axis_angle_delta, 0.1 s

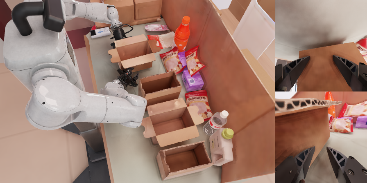R 342 180 60, 73 62 -30, 56 -79 -26, 37. L 328 326 71, 13 -77 -63, 98 3 17, 82. Camera 159 -496 993, 15 49 -86, 96 -28 0

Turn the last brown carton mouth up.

right position: -0.4 0.3 -1.1; rotation: 0.43 -0.82 -0.38 1.6; gripper: 3.9
left position: 0.7 -0.8 -0.8; rotation: 0.12 -0.52 -0.84 2.0
